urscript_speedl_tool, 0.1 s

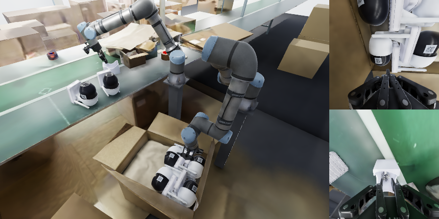R -506 646 1359, 32 94 10, -29 0 96, 30. L 202 970 659, 26 93 27, -87 10 48, 0. Camera 756, 0 66 75, 100 0 0

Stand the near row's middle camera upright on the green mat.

speedl(in_tool([0.000, 0.000, 0.000, 0.00, 0.00, 0.00]), a=5) # right
rq_move(167) # right
speedl(in_tool([0.001, 0.011, 0.007, -0.04, -0.02, 0.02]), a=5) # left
rq_move(255) # left
